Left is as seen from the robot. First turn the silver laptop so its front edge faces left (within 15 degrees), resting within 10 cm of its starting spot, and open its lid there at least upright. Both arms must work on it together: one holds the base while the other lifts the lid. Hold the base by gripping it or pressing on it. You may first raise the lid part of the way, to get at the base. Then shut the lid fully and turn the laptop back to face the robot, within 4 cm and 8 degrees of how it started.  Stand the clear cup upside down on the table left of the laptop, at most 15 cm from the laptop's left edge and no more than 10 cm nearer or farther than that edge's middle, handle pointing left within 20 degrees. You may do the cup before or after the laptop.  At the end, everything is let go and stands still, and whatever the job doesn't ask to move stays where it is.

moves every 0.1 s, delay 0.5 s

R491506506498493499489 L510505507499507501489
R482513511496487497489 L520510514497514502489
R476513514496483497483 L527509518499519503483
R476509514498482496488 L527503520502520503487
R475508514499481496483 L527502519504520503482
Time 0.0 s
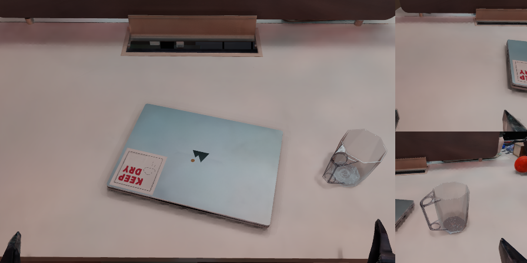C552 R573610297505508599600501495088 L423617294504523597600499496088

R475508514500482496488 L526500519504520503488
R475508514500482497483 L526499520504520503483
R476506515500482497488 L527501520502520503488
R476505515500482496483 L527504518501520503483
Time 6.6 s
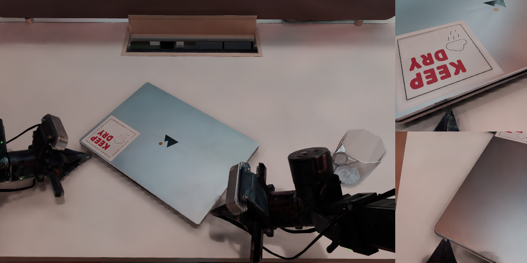C552 R506635311411544515515495599000 L442646348577546544550501413000

R513500517498498494500 L498496497
R513505515497498493500 L498496497
R515505525497498492500 L498496497
R518505531498497491500 L498496496
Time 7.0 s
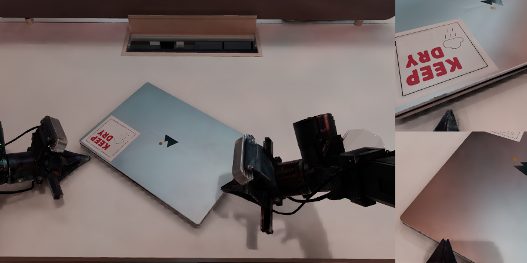C552 R510632321415551513511494599000 L442646347577546544550501413000

R521508530497497491500 L498496496
R520511528497497490500 L498495496
R517512525497497491500 L498496496
R512509515497498494500 L499496497
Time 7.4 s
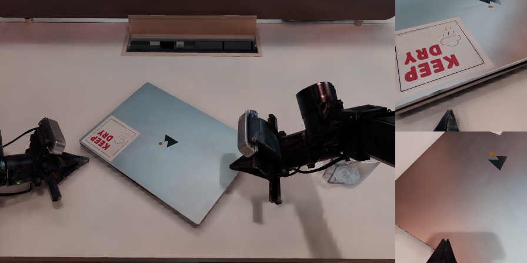C552 R514631332418557509507494600000 L441646346577547544550501413000

R511508511497498495500 L499496498
R510507513497498495500 L498495499
R510508512498499495500 L498495499
R510508508497499495500 L498496498
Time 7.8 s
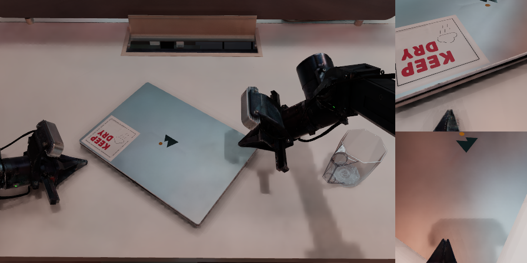C552 R519632344424564507503493600000 L441646345577547544550501413000

R508505507498499496500 L499497498
R507505504498500497500 L499497499
R506505503498500497500 L499496499
R506504504498500497500 L499496499
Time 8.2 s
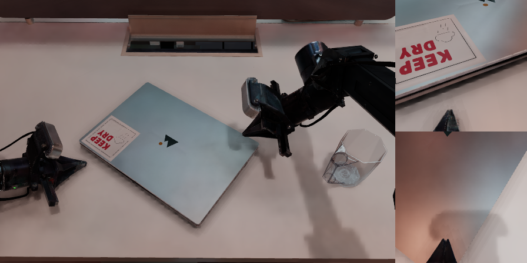C552 R523635352428570504499494600000 L440646344577547545550501413000

R506504504497500498500 L499496499
R507505503497500498500 L499498499
R506505500497500498500
R504503498
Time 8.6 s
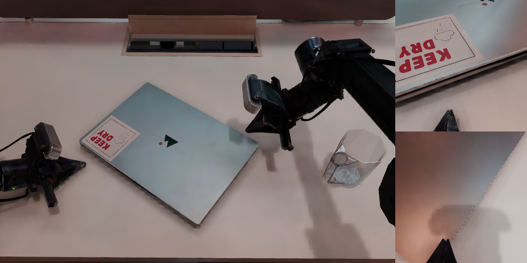C552 R524636356431572503498494600000 L440646343577547544550501413000

R502502497
R502502498
R502502498
R502501498
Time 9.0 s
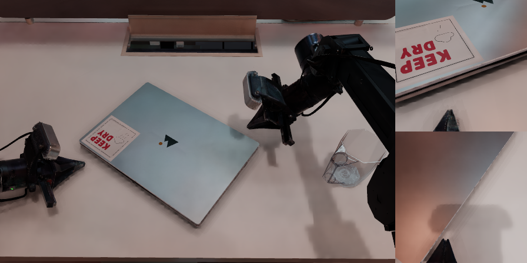C552 R526637359432573502497495600000 L440645343577546545550501413000

R502502498
hold
hold
hold
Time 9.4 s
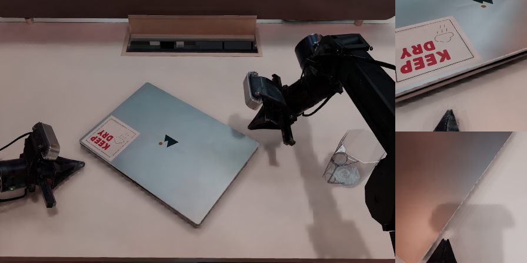C552 R526637359432574501497496600000 L440645343577546545550501413000

hold
R501501505500507500500 L501500505
R502502510500513500500 L502501510
R501503514502514500500 L502502513
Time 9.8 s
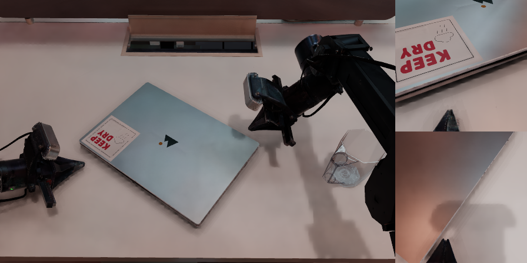C552 R526638358433574501497497600000 L440645343577546545550501413000

R499505514503512501500 L502506512
R498511508502507501500 L503505508
R497514504502503501500 L503505505
R495507500 L503505504
R494499498 L503505504497499500500
R494496496 L503504504
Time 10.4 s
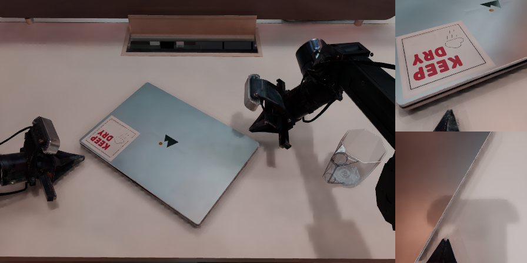C552 R527641360434575508510498599000 L440644347577545546550503413000

R493496495 L502504504
R494496494 L502505505
R493497492 L503505506
R494497487501496500500 L503505509
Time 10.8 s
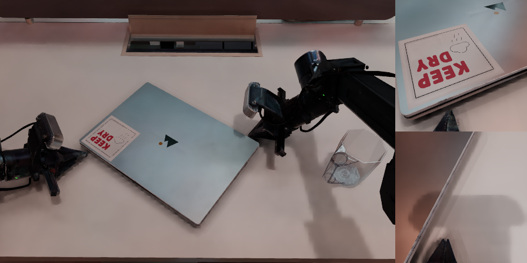C552 R527646360434574511515498599000 L441644349577545545549503413000

R493497480500492501500 L503503513499498502500
R492498471498488501500 L505502518
R490499465497486501500 L506502521
R488500461495487500500 L508501521
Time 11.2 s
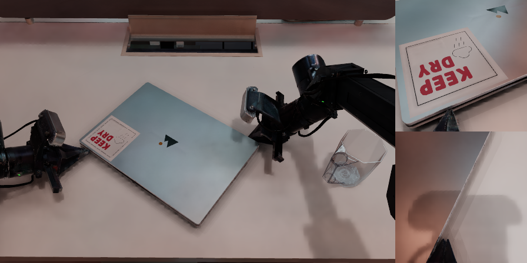C552 R526646357435575512515497599000 L441644350577545545550502413000

R485499460495489500500 L509501519501502501500
R483498461495492499500 L511501518501504500500
R481497461495493498500 L513501517500506500500
R479497463496495498500 L516500515500508500500
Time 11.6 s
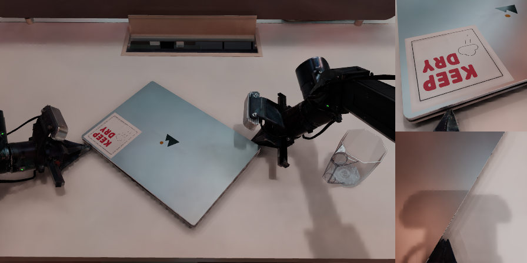C552 R527646353436576512509492599000 L441645354577546545551500414000

R478497464496497498500 L518500513500509500500
R477497466496498500500 L520500512500510499500
R476496467496499501500 L522500511500510499500
R474496468496500503500 L523500509500510499500
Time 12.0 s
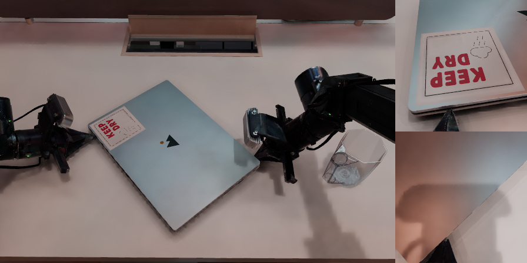C552 R528647343441581505500493600000 L442645361576546545550501413000

R472496468497500504500 L525499508500510498500
R470496469497499508500 L526499507499509498500
R469496471497499510500 L527499506499508498500
R469496474497498514500 L528499504499506498500
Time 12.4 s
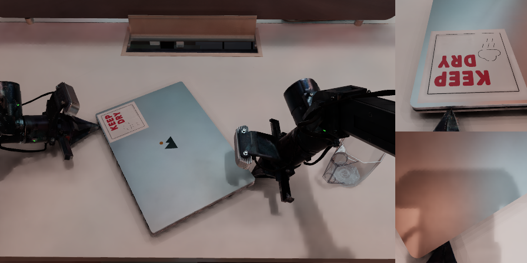C552 R526647333448585504498494600000 L444645368579547539544502410000

R468496474497496516500 L528499503499504497500
R468495476497495518500 L527499502499503497500
R469496477497494518500 L528499501499502497500
R483483483497496514500 L514493498493500495500
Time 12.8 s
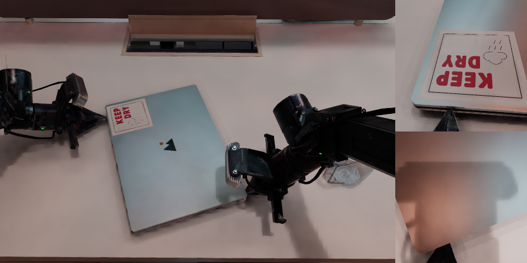C552 R522647323450587506501494600000 L447645374581548534537503407000

R497470489498498509500 L500486495487497493500
R499470493499498508500 L497485494488498493500
R494481495502506507500 L497485493488495493514
R490492492503514506500 L496489491485492495508
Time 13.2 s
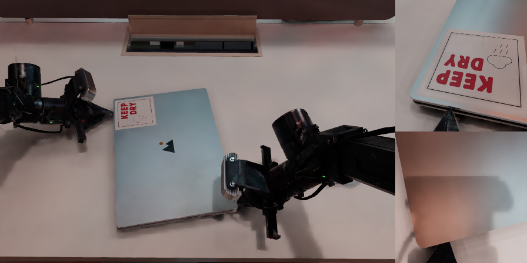C552 R517647318441580506502494600000 L450645378581548534537504407000

R485493493505518506500 L497491490483490495511
R483492497506520506500 L499494488482489495506
R483492498506521506500 L501496487482489495512
R483491497506522507500 L501496488483489496509
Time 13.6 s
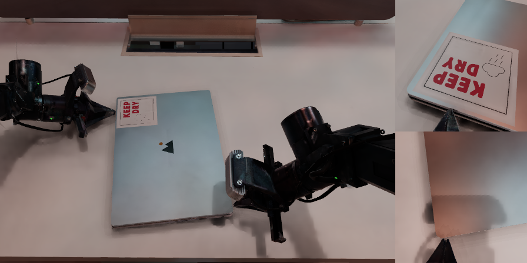C552 R516639314433575504502496600000 L451642376582547531540490409002

R483491497506522507500 L501496488483489496513
R482491498506522508500 L502496488483489496509
R481491499506522508500 L502497487482488496513
R481491499506522508500 L502497487482488497509
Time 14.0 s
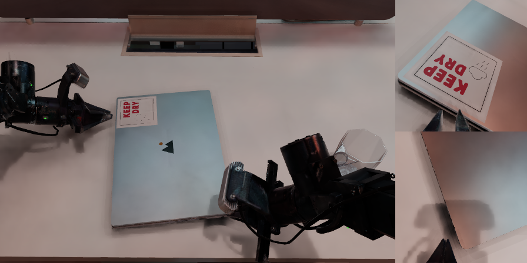C552 R511638308432571521522492597000 L450640372583547531549469418015

R480491499506522508500 L503497487483489497513
R480492499506522508500 L502497487483489496509
R479494499506522508500 L502498487482489496513
R479496499505523507500 L502498487482488496509
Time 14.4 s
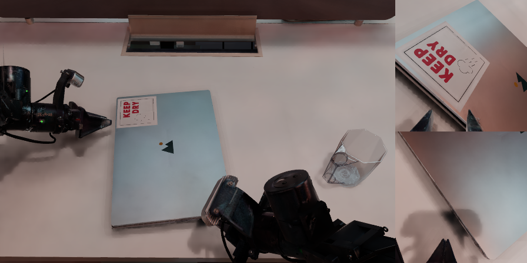C552 R505637305436565542547489588000 L450638366582548532556449435032

R478495499506523508500 L502498487482488496513
R476494500506523509500 L502498487483489496509
R476495500506523509500 L502498487483489497513
R476496499506523508500 L501498487482489497509
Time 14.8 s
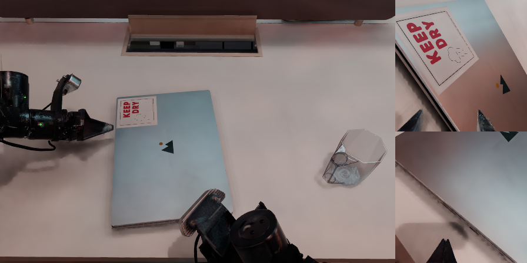C552 R497636302445558560567488573000 L451637360581550531559433455048

R488497500504516505500 L501499493489492498505
R491498500504514505500 L501500492489493498509
R488498500504514505500 L501500492489493498509
R486499499504514504500 L501499492489493499505
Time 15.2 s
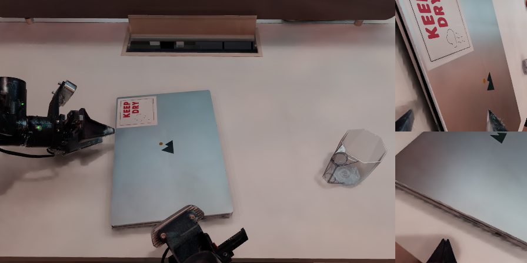C552 R487636300459551575584489553000 L452636354580551531558421479064

R492498500503510503500 L500501495492495500500
R496498501503509503500 L500502496493496500508
R495498501503509503500 L500502495493496500508
R493498499503508503500 L500501495494496500505
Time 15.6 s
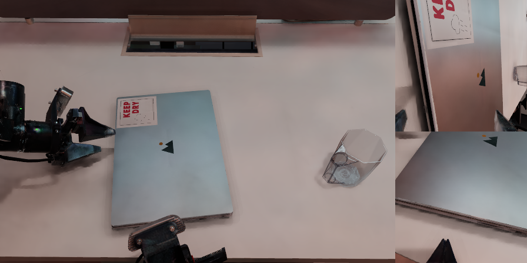C552 R481636300470546583592491538000 L453636351580552531556417495074

R495498499503508502500 L500501496494496500500
R495498500503508502500 L500501496494496500500
R495498499503508502500 L500501496494496500500
R496498499503507502500 L500501496495496500500
